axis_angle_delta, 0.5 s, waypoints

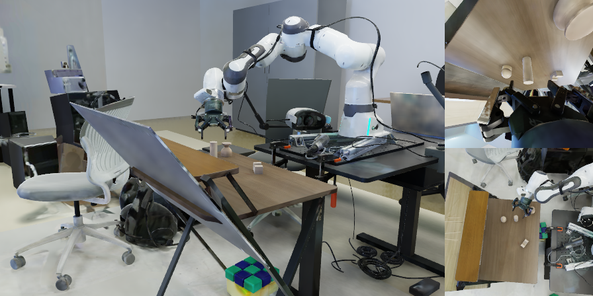R 609 -179 99, 34 60 -72, -87 49 -1, 89. Camera 1327 1075 391, -50 -83 -22, -86 52 0

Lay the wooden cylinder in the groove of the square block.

position: 0.2 -0.1 1.1; rotation: 0.82 0.07 0.57 1.8; gripper: 8.8
